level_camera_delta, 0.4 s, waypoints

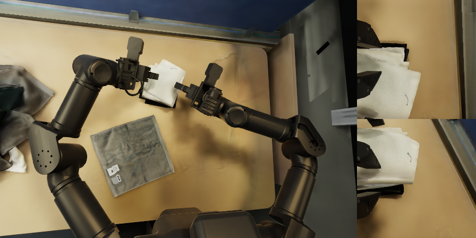R 243 880 228, -19 90 39, 92 31 -26, 43. L 97 882 275, 37 90 24, 92 -31 -26, 42. Camera 1018, 25 96 10, 97 -25 0

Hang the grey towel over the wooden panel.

R509461502501500501501 L491462507501499500501
